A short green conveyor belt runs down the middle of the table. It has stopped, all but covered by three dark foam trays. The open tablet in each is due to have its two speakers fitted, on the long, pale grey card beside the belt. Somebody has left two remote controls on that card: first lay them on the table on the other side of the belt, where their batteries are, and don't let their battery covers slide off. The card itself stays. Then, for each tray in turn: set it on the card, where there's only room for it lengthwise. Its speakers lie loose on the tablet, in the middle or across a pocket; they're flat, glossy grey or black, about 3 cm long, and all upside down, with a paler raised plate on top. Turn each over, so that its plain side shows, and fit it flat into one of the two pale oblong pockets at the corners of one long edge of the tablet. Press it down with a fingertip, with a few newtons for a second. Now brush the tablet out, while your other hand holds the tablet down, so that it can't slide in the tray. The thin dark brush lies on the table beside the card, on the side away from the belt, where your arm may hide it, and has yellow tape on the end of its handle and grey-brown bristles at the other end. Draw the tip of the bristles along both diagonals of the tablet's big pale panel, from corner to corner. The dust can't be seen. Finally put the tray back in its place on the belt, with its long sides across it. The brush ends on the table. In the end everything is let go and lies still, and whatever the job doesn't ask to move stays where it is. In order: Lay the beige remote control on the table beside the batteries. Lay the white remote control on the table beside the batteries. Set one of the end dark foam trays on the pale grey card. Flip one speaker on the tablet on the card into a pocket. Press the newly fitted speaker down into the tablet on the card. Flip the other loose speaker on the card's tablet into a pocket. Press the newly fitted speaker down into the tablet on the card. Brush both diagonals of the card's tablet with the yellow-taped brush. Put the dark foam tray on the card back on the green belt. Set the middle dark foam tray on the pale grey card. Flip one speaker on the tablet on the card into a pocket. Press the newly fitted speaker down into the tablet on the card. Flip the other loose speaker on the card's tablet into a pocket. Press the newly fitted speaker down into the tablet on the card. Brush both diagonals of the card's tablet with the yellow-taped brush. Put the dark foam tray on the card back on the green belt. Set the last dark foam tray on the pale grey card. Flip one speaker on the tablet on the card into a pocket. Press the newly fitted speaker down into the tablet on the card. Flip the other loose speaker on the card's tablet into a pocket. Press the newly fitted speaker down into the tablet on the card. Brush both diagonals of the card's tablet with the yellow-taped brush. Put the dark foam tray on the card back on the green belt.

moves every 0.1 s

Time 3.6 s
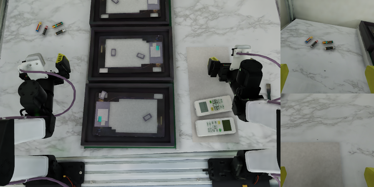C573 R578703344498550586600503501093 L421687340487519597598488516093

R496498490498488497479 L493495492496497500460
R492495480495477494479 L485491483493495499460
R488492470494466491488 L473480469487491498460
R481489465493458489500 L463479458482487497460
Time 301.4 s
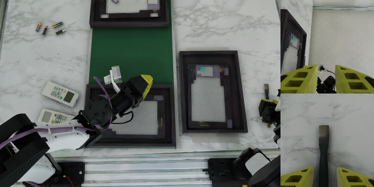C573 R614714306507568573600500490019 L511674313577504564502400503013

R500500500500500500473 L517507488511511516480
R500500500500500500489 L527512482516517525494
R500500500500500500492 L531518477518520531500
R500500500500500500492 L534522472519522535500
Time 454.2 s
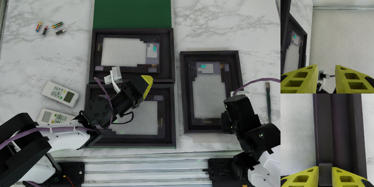C573 R579709290514589543599488494016 L511674313577504564503400503020

R503501491497501499500
R503501492497501498500
R504501493497501498500
R504501493497501498500
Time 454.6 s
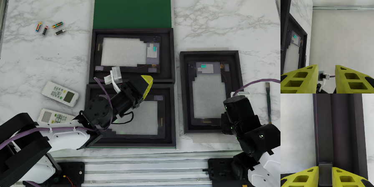C573 R579709290514589543599488494016 L511674313577504564503400503020

R504501494497501498500
R503501495498501498500
R503500495
R503500496
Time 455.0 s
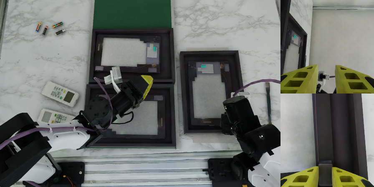C573 R579709289514589543599488493016 L511674313577504564502400503020

R503500496
R503500498
R503500498
R503500498
R502500498
R502500498
R502500499
R502500499
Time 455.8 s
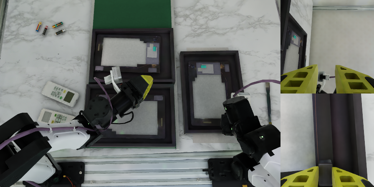C573 R579709289514589543599487493016 L511674313577504564502400503020

R502500499
R502500499
R502500499
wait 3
R501499500499500500514
R501499500500500500506
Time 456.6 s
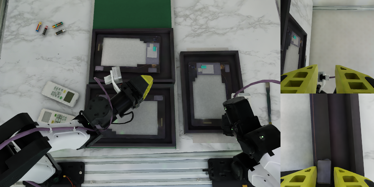C573 R580709288516589542599486493021 L511674313577504564502400503020

R498499501
R496500503
R495500504501499502500
R495499504501499502500
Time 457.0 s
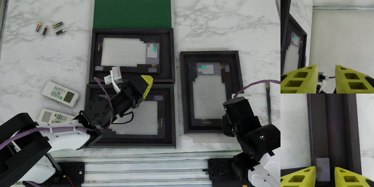C573 R580709288517590541599485493022 L511674313577504564502400503020

R495499504501499502500
R496499504
R496499504
R497495504497498504511
R497490504493498506511
R498491504483496510507
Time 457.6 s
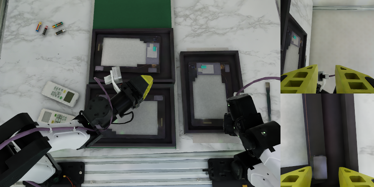C573 R581708287516593534599486492032 L511674313577504564502400503020

R497492505477493512500
R496495506475491514500
R493496504476489515500
R492497502485489512500
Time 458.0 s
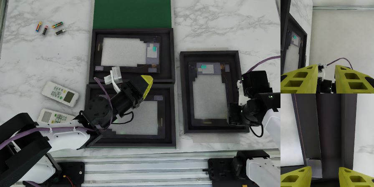C573 R583707288507599508600494494032 L511674313577504564502400503020

R492496501494491508500
R493497499499493505500
R495497500501496503500
R496497502502497502500
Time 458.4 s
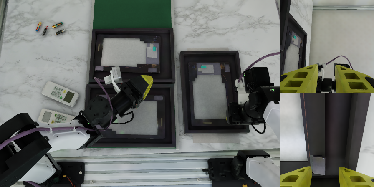C573 R582707287501600501600499500032 L511674313577504564502400503020

R497497503502498502500
R498497503
R499497503
R500497503
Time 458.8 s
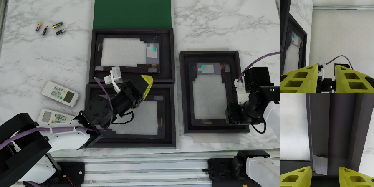C573 R581707288500600502600500502032 L511674313577504564502400503020

R500497503
R500498502
hold
hold
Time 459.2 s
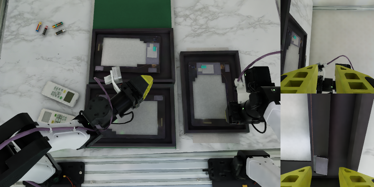C573 R581706288500600503600500502032 L511674313577504564502400503020

hold
R499487501499502500489
R498473502498503500489
R497474503497504500493
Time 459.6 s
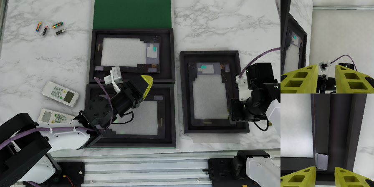C573 R581701290500600505600500502022 L511674313577504564502400503020

R496484499495505500500
R497505492493504500500
R497517491493503499500
R497517494495502499500
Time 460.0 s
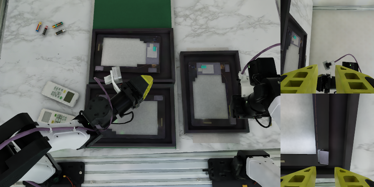C573 R581698291499600503600501499022 L511674313577504564502400503020

R498515495496502499500
R499512498497502500500
R499511499
R499511499
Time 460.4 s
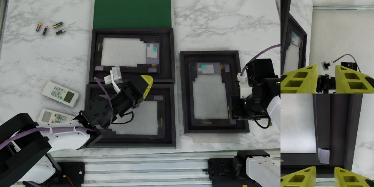C573 R580699289499600501600501499022 L511674313577504564502400503020

R499510499
R499508500
R499505501
R499502501
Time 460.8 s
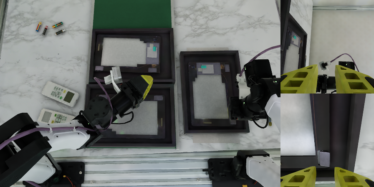C573 R580702289500600499600500497022 L511674313577504564502400503020

hold
hold
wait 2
R500506500500497499500
R500511501500496499500
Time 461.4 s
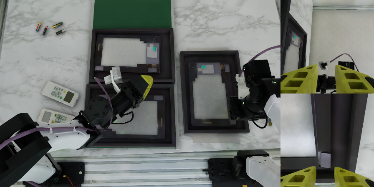C573 R580703289500600499600500498022 L511674313577504564502400503020

R499513501500495500500
R500508503501496500500
R500506504502496500500
R500507504502496500500
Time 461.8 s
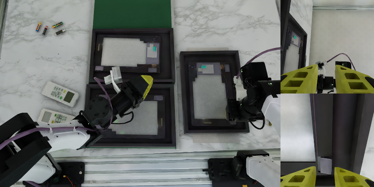C573 R580706289500600499600500499022 L511674313577504564502400503020

R500508502501496500500
R500508501501496500500
R500508501501496500500
R500505501501496500500
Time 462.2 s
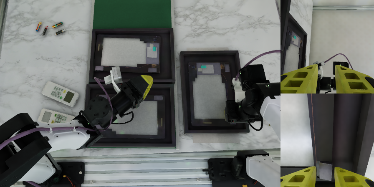C573 R580709289500600499600500499022 L511674313577504564502400503020

R501503501501497500500
R501500502501497500500
R501500501500497500500
R501500501500497500500
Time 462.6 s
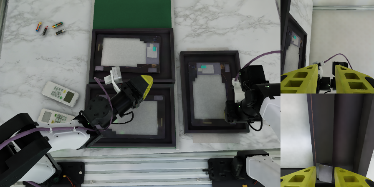C573 R580709289500600499600500499022 L511674313577504564502400503020

R501500501500497500500
R501500501500497500488
R501499501500498500488
R500499501500499500493
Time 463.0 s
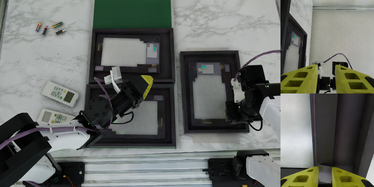C573 R580709289500600499600500502016 L511674313577504564502400503020

R500499501500500500494
R500499501500500499494
R500499501500501500494
hold
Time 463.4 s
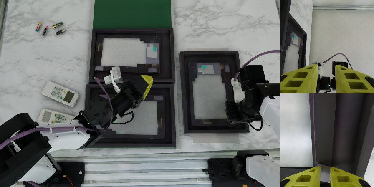C573 R580709289500600499600500503012 L511674313577504564502400503020

hold
R499493501502501500500
R499486501504501499500
R499483501515503496500
R498481502526504492500
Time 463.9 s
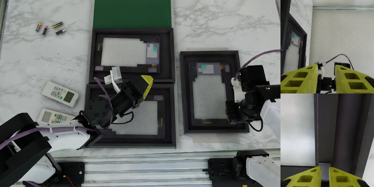C573 R579706290501600507600499504009 L511674313577504564502400503020

R500485499531506490500
R505492500530509488500
R509496504521511491500
R510496508514511494500
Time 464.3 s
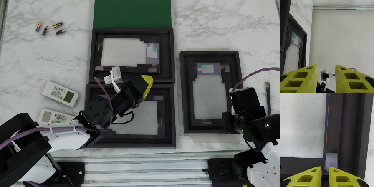C573 R577704287507595531600491503009 L511674313577504564502400503020

R510495510509510496500
R508497508507508497500
R506497507506506498500
R505498506505505498500
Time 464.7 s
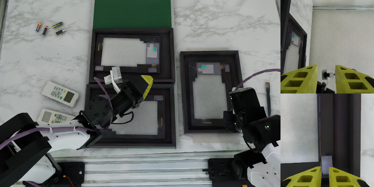C573 R579704289511593534599489497009 L511674313577504564502400503020

R504498505504503498500
R502499503503502499500
R501499502
hold
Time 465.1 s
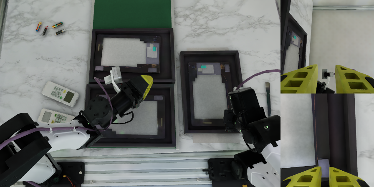C573 R579704290513592536599488494009 L511674313577504564502400503020

hold
hold
hold
hold
hold
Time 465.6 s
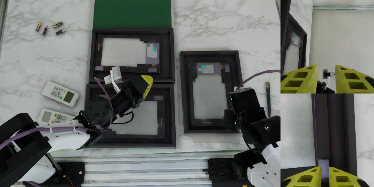C573 R579703290513592536599488494009 L511674313577504564502400503020

R500503497489498504524
R501506494478497508524
R500507493470496512513
R495506491468492514500
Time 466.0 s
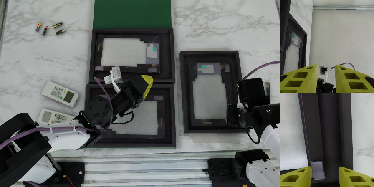C573 R582706290510598518599491492032 L511674313577504564502400503020

R490502492478491513500
R489499490487491510500
R490496490493493507500
R493496491494495505500
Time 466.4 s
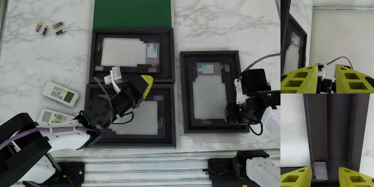C573 R581707289504600508600497498032 L511674313577504564502400503020

R495495492495497504500
R495495493495498504500
R496496494496498503500
R498498495496499502500
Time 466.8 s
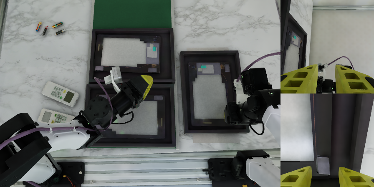C573 R580706288501600505600499500032 L511674313577504564502400503020

R499500496497500501500
R500501498
hold
hold
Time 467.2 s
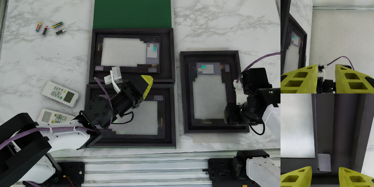C573 R580706287500600503600500500032 L511674313577504564502400503020

hold
R499502499
R498504497
R496505495
R497507495
R497510495
R498509496
R498507498
